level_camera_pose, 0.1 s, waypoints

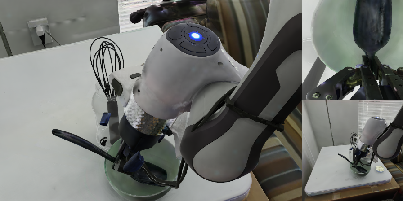R -62 617 400, -35 94 5, -15 0 -99, 13. Camera 683, 0 74 68, 100 0 0
R484654350465594505485500401013

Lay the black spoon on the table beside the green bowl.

R483639348475597503491501400000
